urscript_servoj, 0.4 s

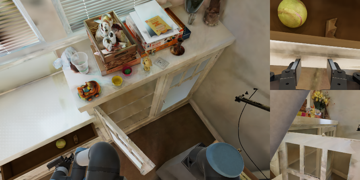R joints -135 -1 62 -161 -126 50, 532 521 47, 51 -32 -80, -21 -95 24, 38. Camera 158 291 1256, 35 -31 -89, -65 -76 1
servoj([-2.3526, -0.0169, 1.0865, -2.8079, -2.2020, 0.8751])
rq_move(142)

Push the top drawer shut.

servoj([-2.4132, 0.1066, 0.9026, -2.9292, -2.2955, 0.7157])
rq_move(141)
